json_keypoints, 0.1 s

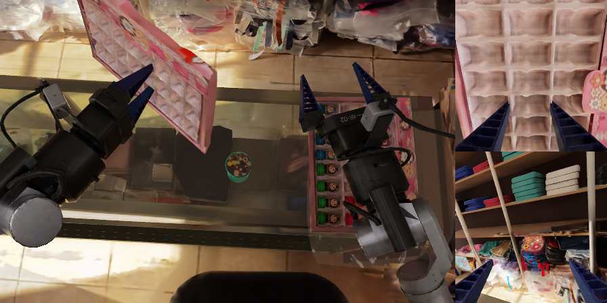R 490 -177 155, 95 31 7, 32 -93 -18, 103. L 457 132 209, 84 -51 -18, 13 -13 98, 55. Camera 149 -5 855, 27 1 -96, 0 -100 -1
{"right": {"points": [376.5, -214.2, 147.5, 470.8, -119.7, 166.9, 509.8, -234.5, 144.1]}, "left": {"points": [356.4, 193.4, 230.1, 461.8, 126.7, 245.9, 452.2, 136.6, 171.9]}}

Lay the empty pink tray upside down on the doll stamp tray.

{"right": {"points": [352.2, -172.0, 141.2, 432.5, -69.2, 175.6, 486.7, -177.3, 151.1]}, "left": {"points": [356.4, 193.5, 230.0, 461.0, 127.6, 239.5, 453.1, 135.8, 178.0]}}
